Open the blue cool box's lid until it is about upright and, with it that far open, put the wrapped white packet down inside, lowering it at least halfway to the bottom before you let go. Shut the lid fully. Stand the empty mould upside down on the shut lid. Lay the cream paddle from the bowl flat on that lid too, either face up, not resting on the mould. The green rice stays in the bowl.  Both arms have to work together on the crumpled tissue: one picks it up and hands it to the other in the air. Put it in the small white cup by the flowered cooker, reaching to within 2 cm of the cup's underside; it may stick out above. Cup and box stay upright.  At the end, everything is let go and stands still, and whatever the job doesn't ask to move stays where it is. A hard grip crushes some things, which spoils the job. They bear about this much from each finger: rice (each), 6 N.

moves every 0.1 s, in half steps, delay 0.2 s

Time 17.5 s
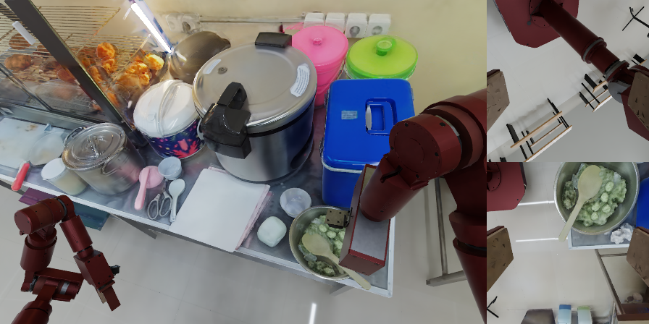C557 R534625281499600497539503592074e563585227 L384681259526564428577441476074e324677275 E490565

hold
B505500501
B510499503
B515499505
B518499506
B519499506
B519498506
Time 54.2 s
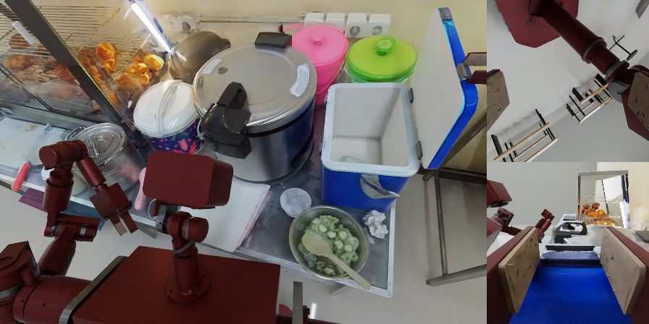C557 R586582340403504524524503597038e629623274 L385681308537564433580441488074e323677314 E490566

R476502503497498489500
R475506506497500489500
R473506506498500486500
R473506506498500486500
R473506506496498487500
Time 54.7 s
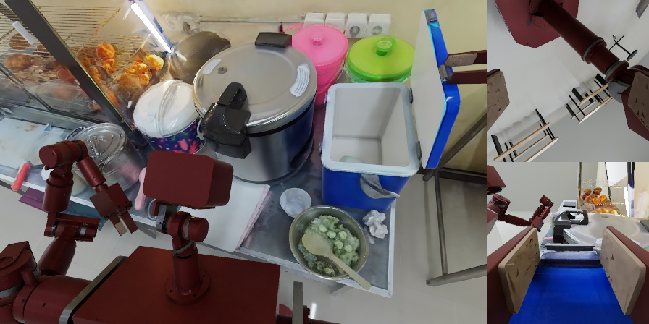C557 R579584341404516523524503597038e627619277 L385681308537564433580441488074e323677314 E490566

R475506506497498489500
R475508506498500488500
R475510506498500488500
R475510506496500487500
R475510506496498487500
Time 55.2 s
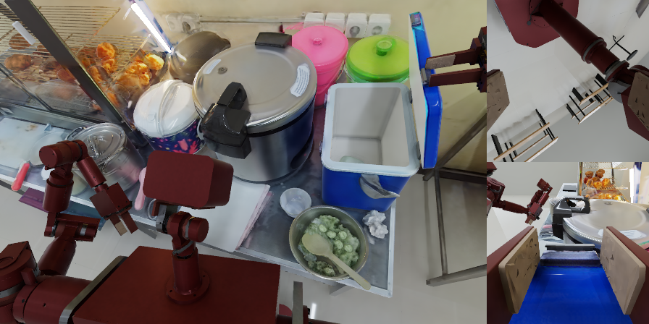C557 R572585343406527522524503597038e625615279 L385681308537564433580441488074e323677314 E490566

R475510506498498486500
R476510503498500488500
R476512505497500489500
R476512505496498487500
R475514506496498487500
